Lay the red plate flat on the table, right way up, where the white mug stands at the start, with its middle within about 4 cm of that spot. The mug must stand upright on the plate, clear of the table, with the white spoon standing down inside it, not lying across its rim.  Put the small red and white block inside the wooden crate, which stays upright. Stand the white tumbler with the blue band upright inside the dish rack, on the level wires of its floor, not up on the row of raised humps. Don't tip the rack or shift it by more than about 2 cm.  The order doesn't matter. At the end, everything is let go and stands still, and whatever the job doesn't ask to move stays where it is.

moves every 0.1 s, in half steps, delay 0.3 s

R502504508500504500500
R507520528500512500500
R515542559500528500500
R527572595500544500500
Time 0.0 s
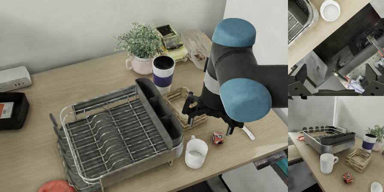C547 R541661370499600500595501469085

R540606626498562500500
R553638648498578500500
R566668659498590498500
R578692660498600498500
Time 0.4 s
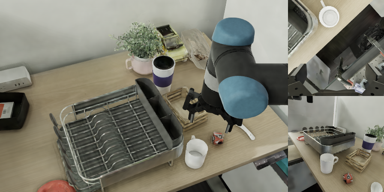C547 R543665376499600501591501460085

R562656619498578498500
R568666611498582500500
R571674597498582500500
R577688590498588500500
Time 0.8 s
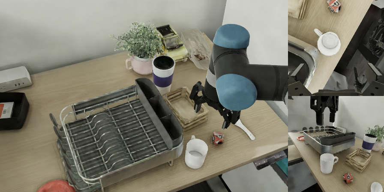C547 R551685398499600501568501427085

R578692578498588500500
R573682562498582500500
R562656545498570500500
R547620528498552500500
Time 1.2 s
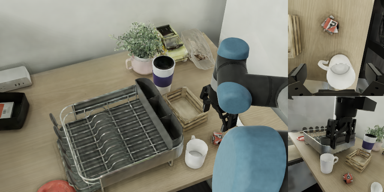C547 R558703408499600501544501410085

R531580514498534500500
R518548505498520500500
R510528500498510500500
R506516496
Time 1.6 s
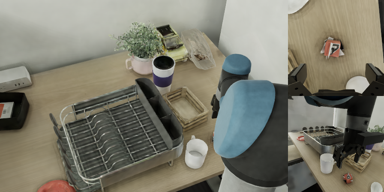C547 R566723416500600501514501401085

R504510496
R502508494
R502506496
R500504496
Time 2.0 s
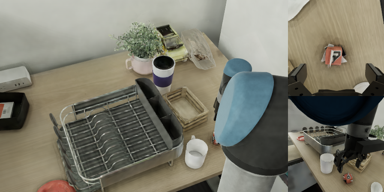C547 R567725416500600500510500400085

hold
hold
hold
hold
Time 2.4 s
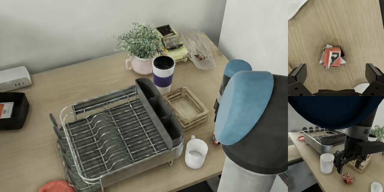C547 R567726416500600500509500400085

hold
R500508504500502500493
R500518510500504500493
R501528512500506500487
R501534514500508500487
R501538512500506500492
R500540510502506500494
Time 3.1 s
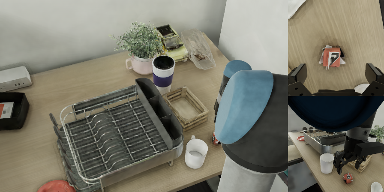C547 R567727416499600499509500400082

R500542508
R500542506502504498500
R500540504
R498536502
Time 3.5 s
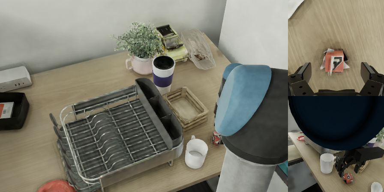C547 R568732417499600499506500400072

R498530500
R498526500
R498518500
R498512500
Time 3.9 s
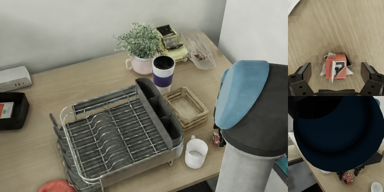C547 R568736417500600500504500400072

R498508500500500500460
R498504500500500500460
R498502500500500500460
hold
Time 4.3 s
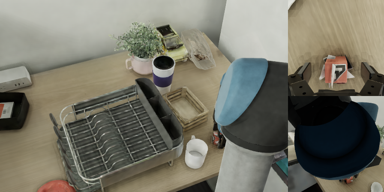C547 R568739417500600500504500400072

R498500500500500500460
R500498500500500500460
R500498500500500500468
R500498500500500500468
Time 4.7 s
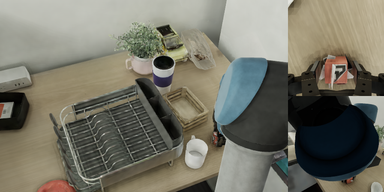C547 R568739417500600500504500400039

R500498500500500500473
R500498500500500500473
R500498500500500500473
hold
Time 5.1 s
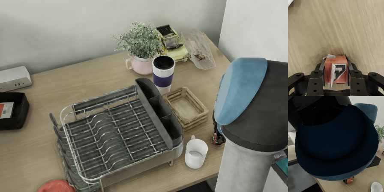C547 R567739417500600500504500400026

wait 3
R494472508
R489446517
R472412537
R459384554
R455384558
R455390558
R468420542
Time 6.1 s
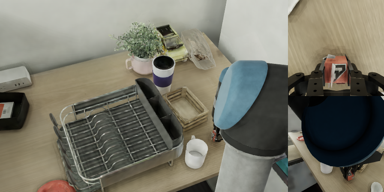C547 R566734419500600500504500400026

R479446529
R489470517
R494484508
R496492506
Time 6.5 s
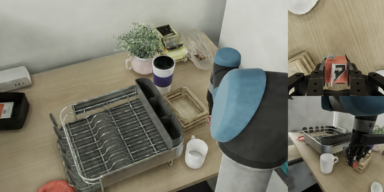C547 R561721426500600500504500400026

R498494504
R500496502
hold
hold
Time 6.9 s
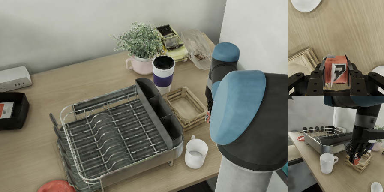C547 R560719427500600500504500400026

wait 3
R491502516500492500490
R467504554498474500490
R431508602498448500490
R395514639498428500490
R373522652498418500490
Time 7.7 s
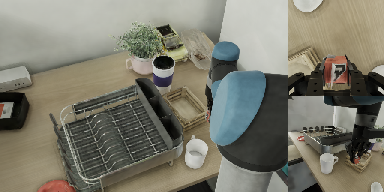C547 R559718428500600500506500400026

R382524632498426500490
R410522593498446500490
R443516555498466500490
R467512528498482500490
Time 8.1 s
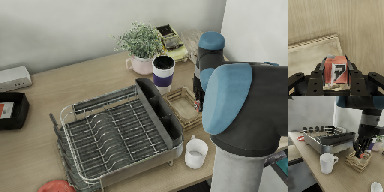C547 R550719442500600500530500405026

R483510511498492500490
R492508504
R496508500
R498508500
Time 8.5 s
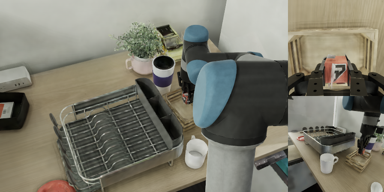C547 R541720451500600500546500411026

R498506498
R500504498
hold
hold
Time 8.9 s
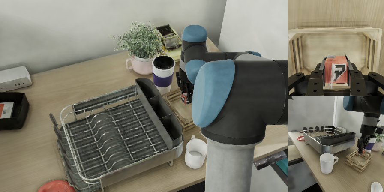C547 R540721451500600500547499412026

hold
R500510504500498502490
R498520508
R498530508
R500538506
R502540506
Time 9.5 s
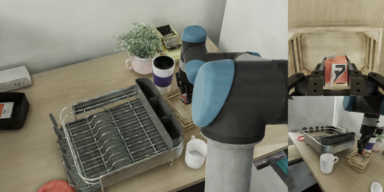C547 R540722451500600499547499412026

R502544504
R502544502
R502546502
R502546502
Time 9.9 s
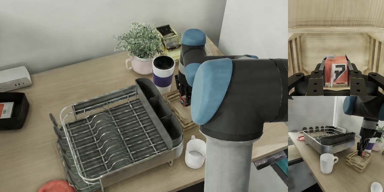C547 R540726452500600499548499412026

R504546502
R504542500
R504538500
R502532500
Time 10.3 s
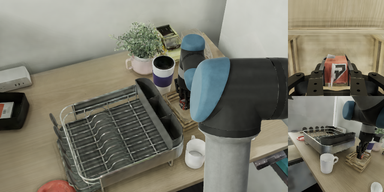C547 R540731452500600499548500412026

R502528500
R502520502
R502512502
R502508502502500500517
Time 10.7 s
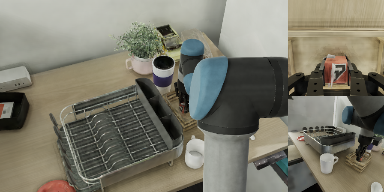C547 R540735452500600499548500412026

R502504500502500500517
R502502500502500500517
R502502500500500500517
R502500502500500500516
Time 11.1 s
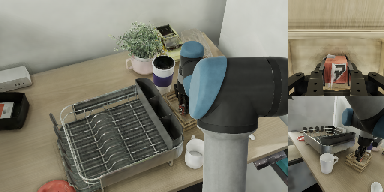C547 R540737452500600500548500412026

hold
hold
hold
hold
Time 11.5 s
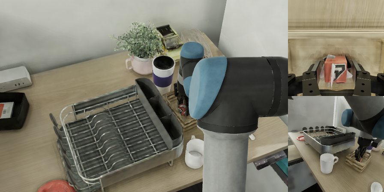C547 R540738452500600500548500412043

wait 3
R500472498
R500444496
R501408476500500500526
R504378458502500500526
R503376448502500500540
R505384442502500500540
